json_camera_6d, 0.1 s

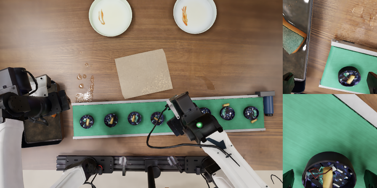R 165 97 705, 1 3 100, 80 -60 1, 82. L -300 39 611, 1 2 100, 95 -31 0, 82. Camera 749, 0 -1 -100
{"right": {"position": [0.165, 0.097, 0.705], "rotation": [-0.601, -0.799, 0.028, 0.799, -0.601, 0.006], "gripper": 0.082}, "left": {"position": [-0.300, 0.039, 0.611], "rotation": [-0.310, -0.951, 0.023, 0.951, -0.310, 0.001], "gripper": 0.082}}

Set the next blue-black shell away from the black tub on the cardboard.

{"right": {"position": [0.163, 0.092, 0.691], "rotation": [-0.600, -0.800, -0.002, 0.800, -0.600, 0.000], "gripper": 0.083}, "left": {"position": [-0.300, 0.039, 0.611], "rotation": [-0.308, -0.951, 0.024, 0.951, -0.308, 0.001], "gripper": 0.083}}
